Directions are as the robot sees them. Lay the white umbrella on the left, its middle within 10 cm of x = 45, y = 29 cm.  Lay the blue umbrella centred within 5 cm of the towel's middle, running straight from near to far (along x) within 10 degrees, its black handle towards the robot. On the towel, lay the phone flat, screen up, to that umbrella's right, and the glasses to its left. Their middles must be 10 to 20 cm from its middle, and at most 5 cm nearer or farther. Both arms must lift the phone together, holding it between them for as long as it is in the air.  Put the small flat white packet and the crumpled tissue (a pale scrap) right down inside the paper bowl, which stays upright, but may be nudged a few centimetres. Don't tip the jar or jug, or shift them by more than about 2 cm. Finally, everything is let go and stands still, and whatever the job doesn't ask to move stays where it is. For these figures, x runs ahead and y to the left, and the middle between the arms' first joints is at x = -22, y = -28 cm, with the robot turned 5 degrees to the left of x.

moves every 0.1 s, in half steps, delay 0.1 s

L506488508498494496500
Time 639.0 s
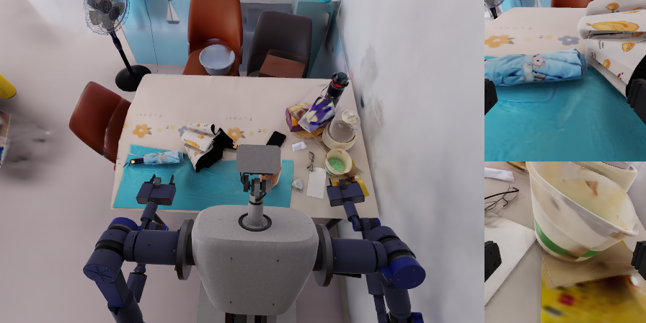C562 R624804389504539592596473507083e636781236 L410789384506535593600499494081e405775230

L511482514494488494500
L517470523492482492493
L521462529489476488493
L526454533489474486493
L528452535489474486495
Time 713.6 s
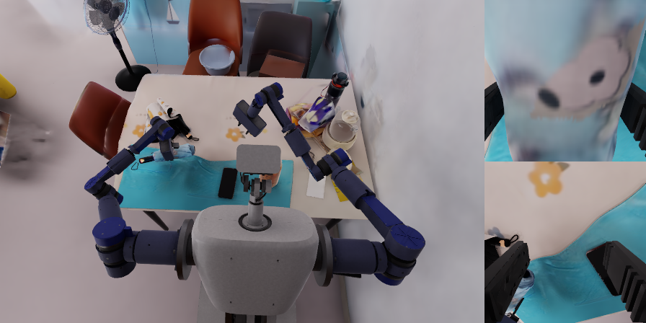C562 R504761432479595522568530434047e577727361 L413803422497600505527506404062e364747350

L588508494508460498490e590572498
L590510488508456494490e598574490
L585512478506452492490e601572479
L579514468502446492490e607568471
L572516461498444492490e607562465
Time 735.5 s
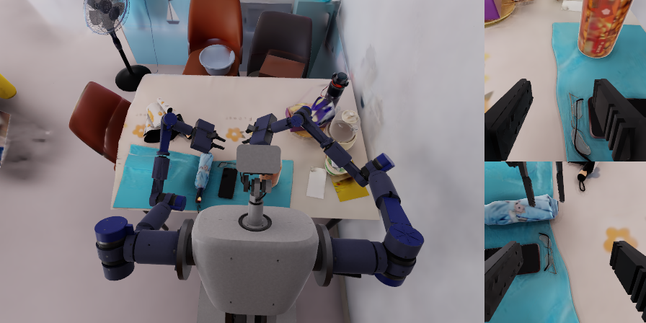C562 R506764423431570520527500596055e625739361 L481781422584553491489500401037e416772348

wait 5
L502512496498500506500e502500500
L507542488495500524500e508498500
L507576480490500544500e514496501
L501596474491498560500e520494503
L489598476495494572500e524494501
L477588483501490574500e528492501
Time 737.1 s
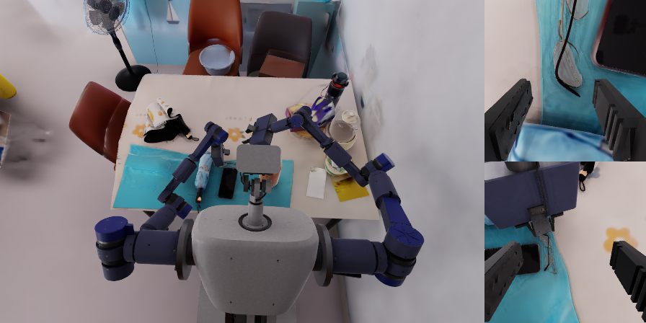C562 R506764423431570520527500596055e625739361 L475812417508600500507499400037e426769348

hold
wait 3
L500504498500502500500
L500506498500504500500
L500506498500504500500
L500506498500504500500
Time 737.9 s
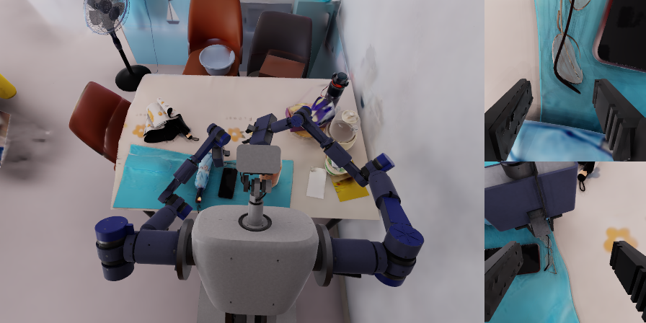C562 R506764423431570520527500596055e625739361 L475813416505600501506500400037e426769348

L500506498500504500500
L500506498500504500500
L500508498500504500500
L500508498500504500500
L500506498500506500500
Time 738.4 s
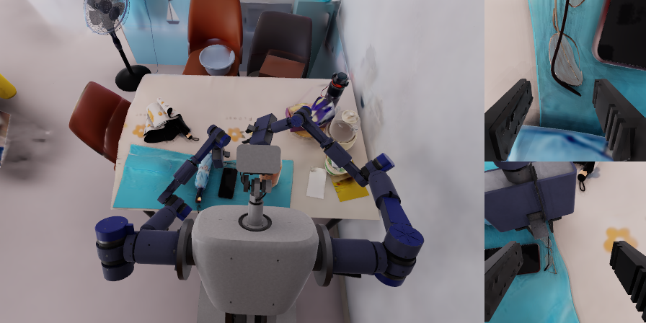C562 R506764423431570520527500596055e625739361 L475814416505600501502501400037e426769347

L500506498
L498506498500504500500
L500506498
L500508500
L500508500
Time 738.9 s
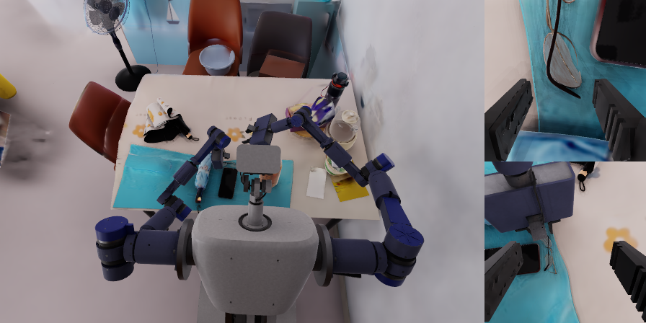C562 R506764423431570520527500596055e625739361 L475816416505600501499501400037e425770347

L500506500
L500506500
L500508500
L500508500
L500506500
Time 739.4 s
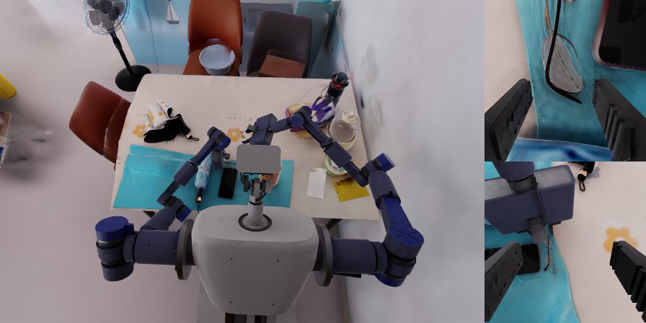C562 R506764423431570520527500596055e625739361 L475818416505600501498501400037e425770346

L500506500
L500508500
L500508500
L500506498
L500506498
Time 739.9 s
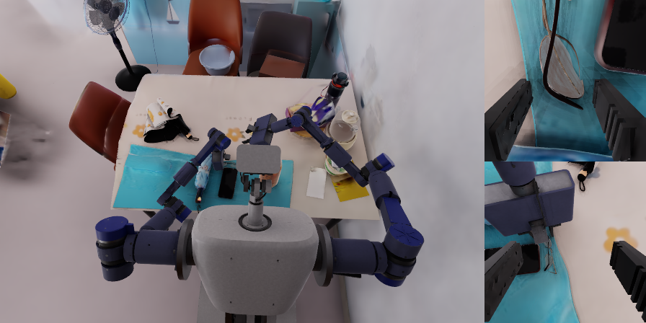C562 R506764423431570520527500596055e625739361 L475819416506600501498501400037e425771346

L500506500
L500506500
L500506500
L500506500
L500506500
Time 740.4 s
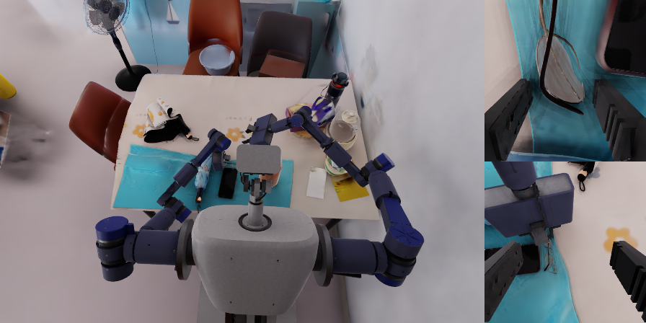C562 R506764423431570520527500596055e625739361 L475821416506600501498501400037e425771345

L500504500
L500506500
L500508500
L500506500
L498506500
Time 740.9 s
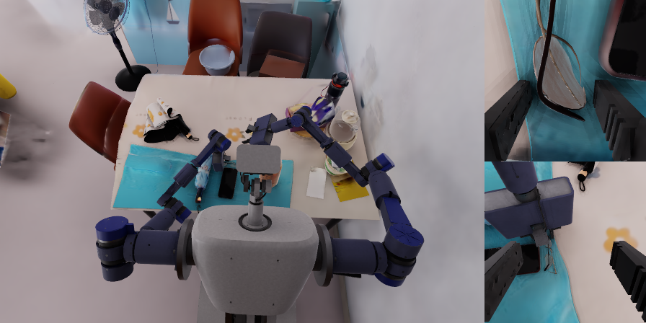C562 R506764423431570520527500596055e625739361 L475822416506600501498501400037e425771345

L500500500
L500500500
L500500500
L500498500
hold
L500498500
L500496500
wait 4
L502500500500500500495
L506500500500500500495
L506500500
L504500500500500500491
L500500500500500500495
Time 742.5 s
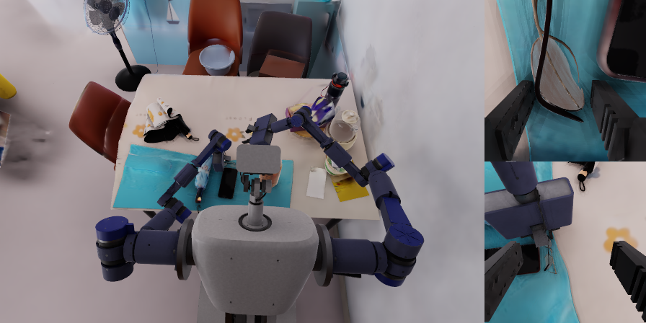C562 R506764423431570520527500596055e625739361 L475822415505600500498500400032e425771345

L500500500500500500491
L500500500500500500491
L500500500500500500491
L500502500500500500495
L500500500500500500495
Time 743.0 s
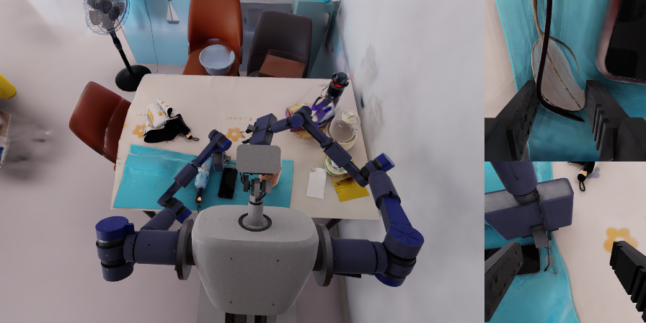C562 R506764423431570520527500596055e625739361 L476822415505600500498500400027e425771345

L500500500500500500495
L500500500500500500506
hold
hold
L500474500
L500446500
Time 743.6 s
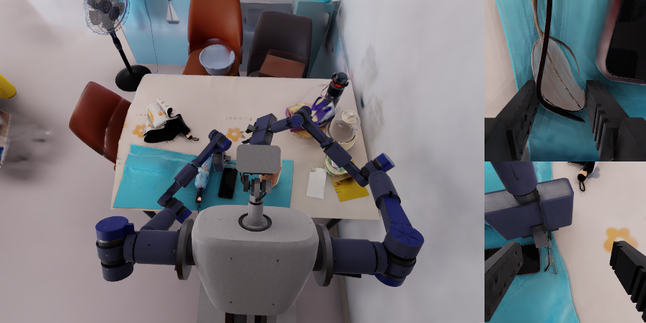C562 R506764423431570520527500596055e625739361 L475822415505600500498500400027e425771345

L494430500
L488424499
L474428493
L460432490
L460448490
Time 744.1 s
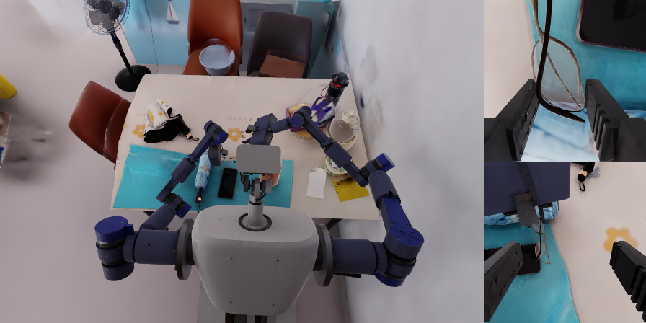C562 R506764423431570520527500596055e625739361 L471803414505600500498500400027e424768349

L466462492
L482480497
L496496500
hold
hold
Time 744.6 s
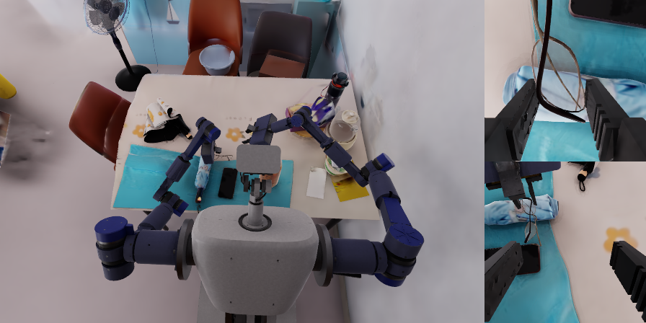C562 R506764423431570520527500596055e625739361 L465797412505600500498500400027e421768349

L498498500502496500500e502502498
L492496504504486498500e506510490
L480494509506474494500e511518479
L468494507508460492500e519526467
L452496504508448492500e522532459
L436504499506438492500e526534451
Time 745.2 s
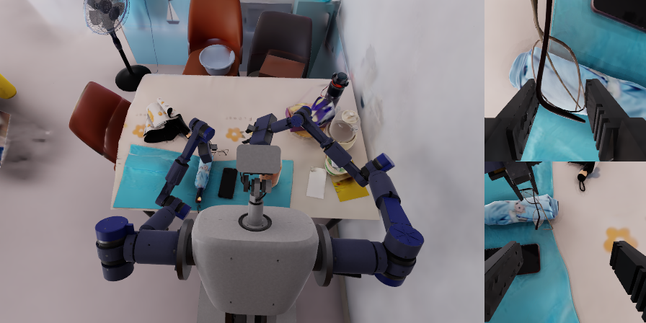C562 R506764423431570520527500596055e625739361 L460795415509599507523505403027e424772345

L417514490504430492500e530536445
L403524474500424494500e529536441
L392534457496420494500e531532439
L387542441492420496500e531530437
L393548427488424499500e529524441
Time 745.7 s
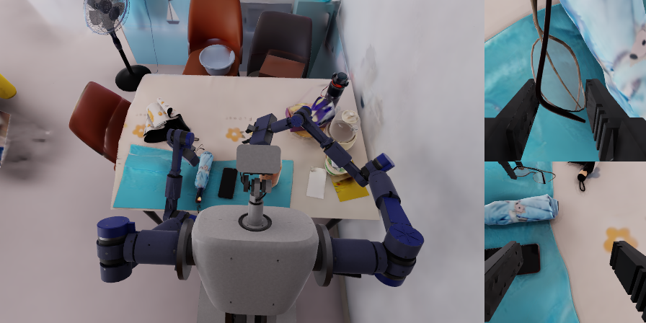C562 R506764423431570520527500596055e625739361 L434800409507599514581503442027e431781330

L404546420488432501500e528520445
L420542421488442503500e524514453
L441532435490458502500e518510465
L466518459494476502500e509506480
L487508485498490500500e504502492
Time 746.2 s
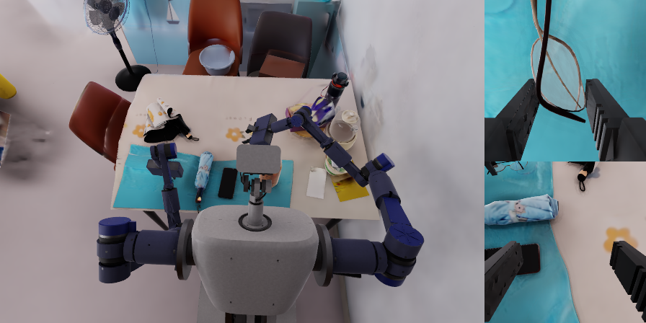C562 R506764423431570520527500596055e625739361 L413810391500600506600500490027e437785318

L498502496
hold
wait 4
L500512500
L500524500
L500528498
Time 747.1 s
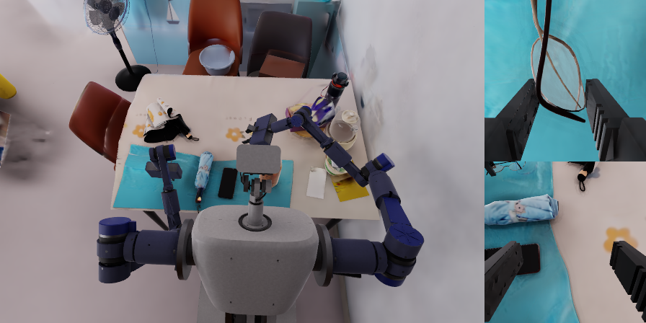C562 R506764423431570520527500596055e625739361 L412812390500600507600500493027e438786317

L500528498
L500518500
L500518500
L500524500
L500528498
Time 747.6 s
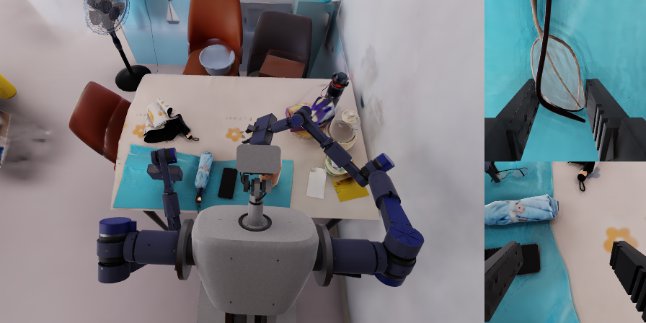C562 R506764423431570520527500596055e625739361 L412818390500600507600500493027e438787313

L500520500
L500508500498500500523
L500502500500500500523
L500500500500500500511
hold
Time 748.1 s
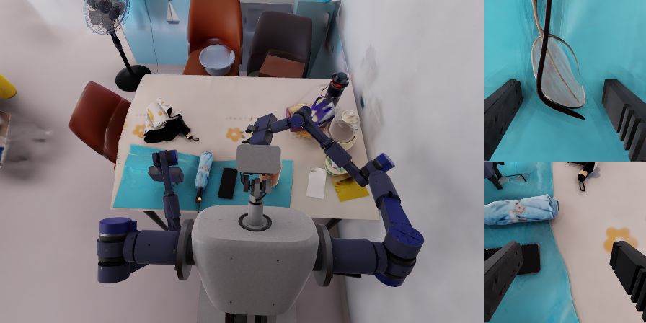C562 R506764423431570520527500596055e625739361 L412822390500600506600500493049e438787312

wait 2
L500474500
L500450500
L484428503510500500500
L470412503520500499500
L460416504526500499500
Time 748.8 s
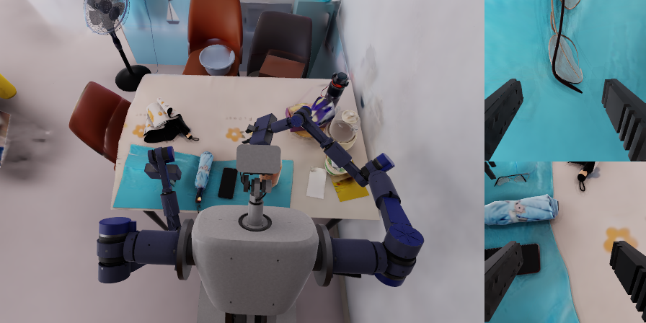C562 R506764423431570520527500596055e625739361 L410810389501599510600500493049e437786315

L456422504530500499500
L464440502524500499500
L474458501518500497500
L486480503508500498500e506496508
L496496500e510496506
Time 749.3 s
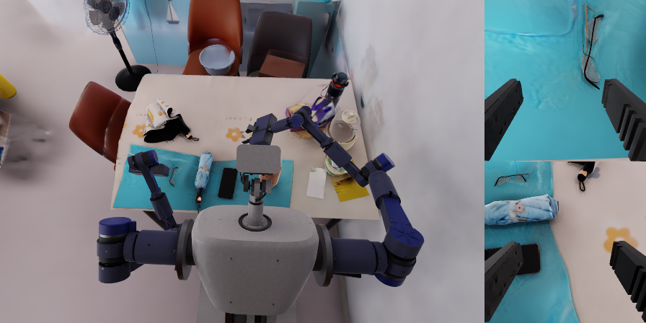C562 R506764423431570520527500596055e625739361 L401793390502595531600500493049e434786317

L502498500
hold
hold
hold
hold
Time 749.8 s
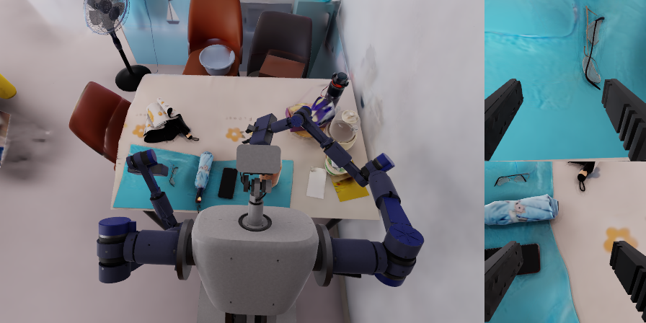C562 R506764423431570520527500596055e625739361 L401793390502595531600500493049e435786318

hold
hold
hold
hold
hold
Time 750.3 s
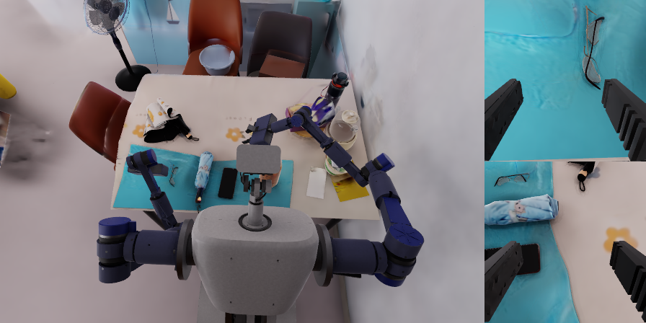C562 R506764423431570520527500596055e625739361 L401793390502595531600500493049e435786318

hold
hold
hold
hold
hold
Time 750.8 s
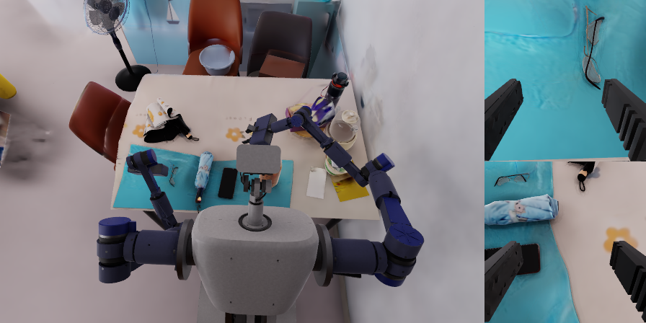C562 R506764423431570520527500596055e625739361 L401793390502595531600500493049e435786318

done
